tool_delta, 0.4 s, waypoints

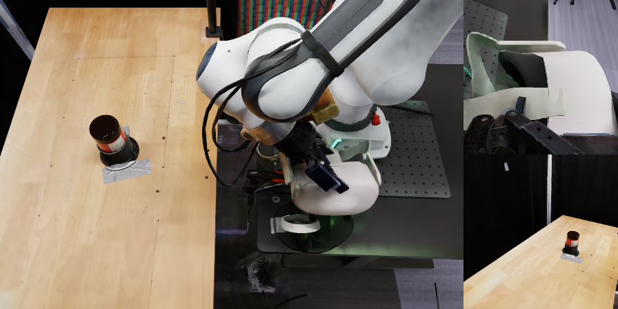R 207 635 279, 74 61 -29, 0 -43 -90, 86. Camera 860, 0 89 45, 100 0 0

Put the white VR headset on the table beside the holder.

R503510486499500501460
